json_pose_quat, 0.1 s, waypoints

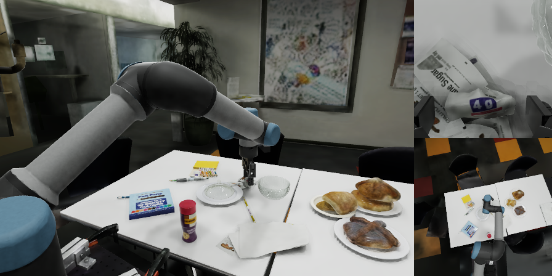R 815 -22 33, 0 -1 -100, -77 -64 1, 72. Camera -107 -450 517, 79 55 -28, 56 -83 -3
{"arm": {"position": [0.815, -0.022, 0.033], "rotation": [0.008, 0.905, -0.425, 0.001], "gripper": 0.072}}

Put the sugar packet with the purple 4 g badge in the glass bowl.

{"arm": {"position": [0.816, -0.023, 0.034], "rotation": [0.002, 0.904, -0.428, 0.003], "gripper": 0.058}}
